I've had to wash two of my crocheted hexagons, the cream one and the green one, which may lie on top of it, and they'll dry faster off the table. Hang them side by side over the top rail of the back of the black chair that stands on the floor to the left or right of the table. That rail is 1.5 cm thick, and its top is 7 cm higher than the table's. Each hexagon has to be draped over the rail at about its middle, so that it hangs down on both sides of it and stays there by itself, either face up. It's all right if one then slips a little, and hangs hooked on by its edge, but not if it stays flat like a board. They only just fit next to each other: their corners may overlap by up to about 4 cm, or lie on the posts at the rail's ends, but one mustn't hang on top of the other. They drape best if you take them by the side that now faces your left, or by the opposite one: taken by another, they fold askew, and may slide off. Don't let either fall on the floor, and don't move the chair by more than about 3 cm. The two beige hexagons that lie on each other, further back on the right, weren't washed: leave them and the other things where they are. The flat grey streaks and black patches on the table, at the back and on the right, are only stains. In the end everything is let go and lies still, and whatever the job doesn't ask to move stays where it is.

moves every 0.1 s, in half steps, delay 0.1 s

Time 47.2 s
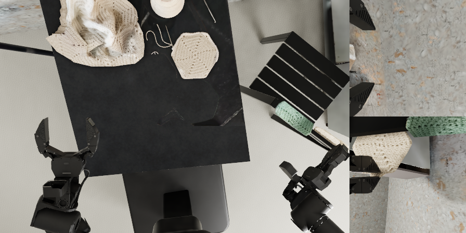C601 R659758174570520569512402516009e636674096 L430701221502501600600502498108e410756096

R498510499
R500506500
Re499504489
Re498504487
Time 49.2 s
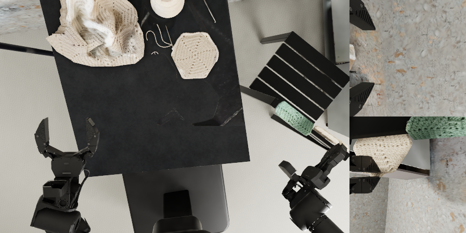C601 R659760174570520569512402516009e637676095 L430701221502501600600502498108e410756096

hold
hold
hold
hold
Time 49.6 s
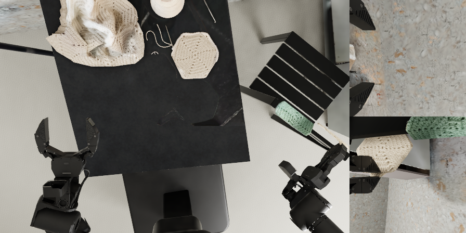C601 R659760174570520569512402516009e637676095 L430701221502501600600502498108e410756096

hold
hold
hold
hold
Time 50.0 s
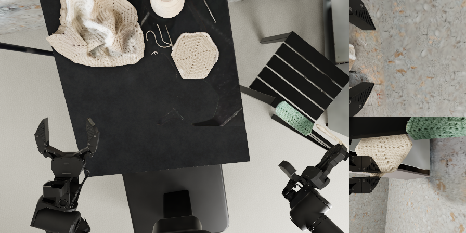C601 R659760174570520569512402516009e637676095 L430701221502501600600502498108e410756096

hold
hold
hold
hold
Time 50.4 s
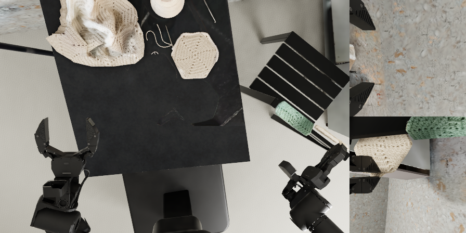C601 R659760174570520569512402516009e637676095 L430701221502501600600502498108e410756096

hold
hold
hold
hold
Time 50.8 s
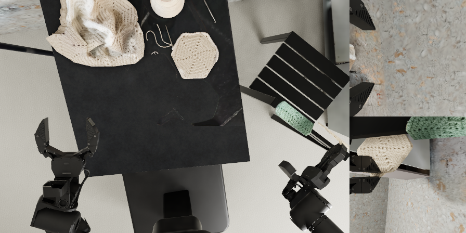C601 R659760174570520569512402516009e637676095 L430701221502501600600502498108e410756096

hold
hold
hold
hold
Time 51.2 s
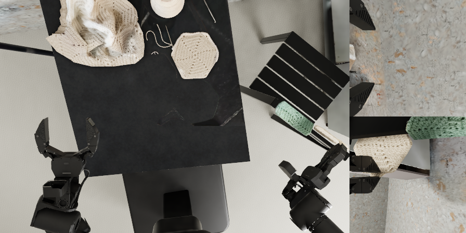C601 R659760174570520569512402516009e637676096 L430701221502501600600502498108e410756096

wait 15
R498524490
R496548480503500500492
R493558478499500502492
R490554481
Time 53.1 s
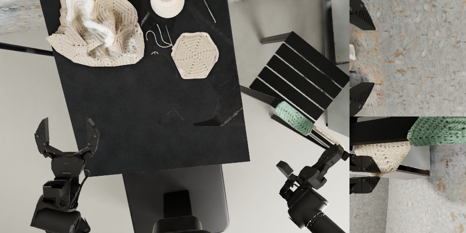C601 R659765172570519569512402515009e637679098 L430701221502501600600502498108e410756096

R486542480495500503492e502526501
R481538476492500506492e499518486
R478532470489502509492
R475534468485500511492
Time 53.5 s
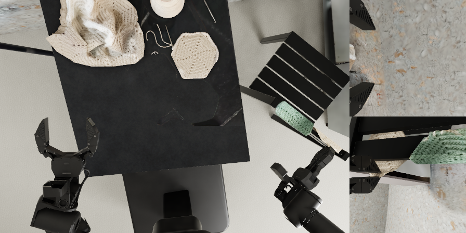C601 R656773168569523569514403519009e638684100 L430701221502501600600502498108e410756096

R476534466485500511492
R478536465485500511492
R487522478489500506492e497502479
R489520482492500506492e497504479
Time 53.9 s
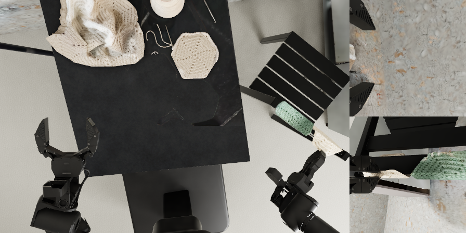C601 R651780161566536565522407530009e638683099 L430701221502501600600502498108e410756096

R489524485492502506492
R492520488493500505492
R494518495495500506492
R495520493493500505492
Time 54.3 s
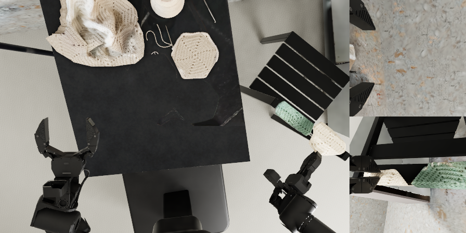C601 R649784159565542563525409534009e638684097 L430701221502501600600502498108e410756096

R497518495
R501516498496500502492e498510493
R503514503e498510490
R505510504
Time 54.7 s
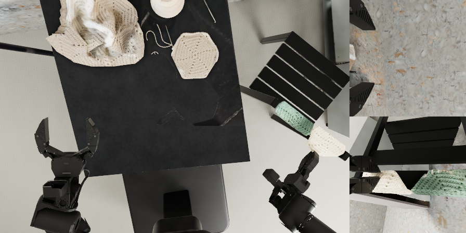C601 R649788158564546562527411537009e638685097 L430701221502501600600502498108e410756096

R503514505499500502492
R502512504
R502506501
hold
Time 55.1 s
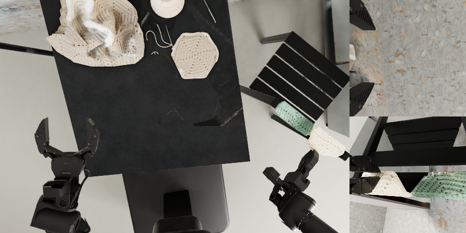C601 R649790159564546562528412538009e638686097 L430701221502501600600502498108e410756096

hold
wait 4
R500502503500500500514
R503506505500500500508
R503508505500500500518
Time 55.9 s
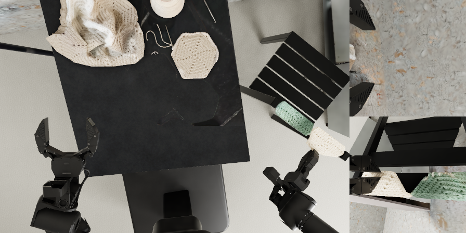C601 R650791159564546561528412538013e638687098 L430701221502501600600502498108e410756096

R503510503500500500513
R489500488500500500513
R478492473500500500508
R478456468497500503511
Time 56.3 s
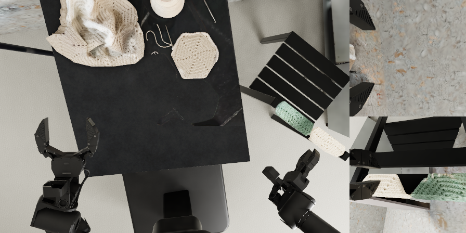C601 R649791158564546562528411537029e638686097 L430701221502501600600502498108e410756096

R482422472495500503509e482428423
R498400490496502502527
R508400507499502502524
R508434509501500498517
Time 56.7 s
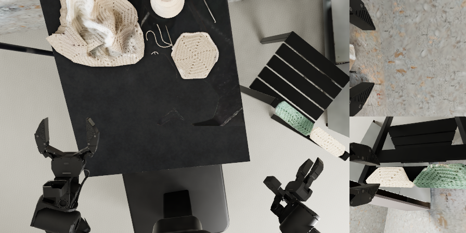C601 R646777154563550560531414540048e634675087 L430701221502501600600502498108e410756096

R505474504501498498507
R500498500
hold
hold
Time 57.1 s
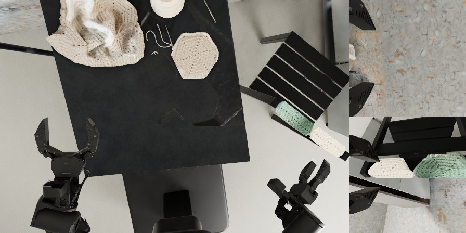C601 R646771155562550560530413540060e632669083 L430701221502501600600502498108e410756096

hold
hold
hold
hold
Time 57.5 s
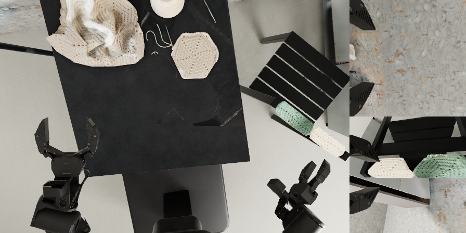C601 R647771155562549560530413540060e632669083 L430701221502501600600502498108e410756096

hold
hold
hold
hold
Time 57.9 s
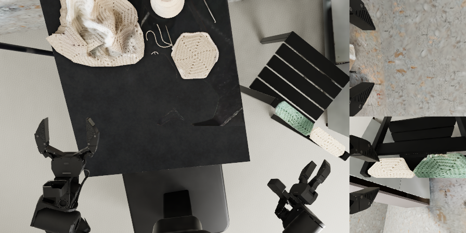C601 R647771155563549560530413540060e632669083 L430701221502501600600502498108e410756096

hold
hold
hold
hold
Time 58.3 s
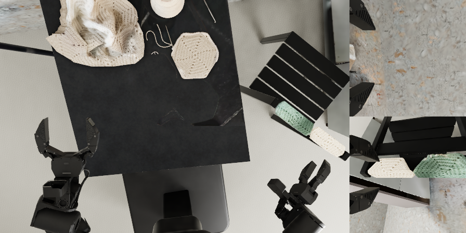C601 R647771155563549560530413540060e632669083 L430701221502501600600502498108e410756096

done
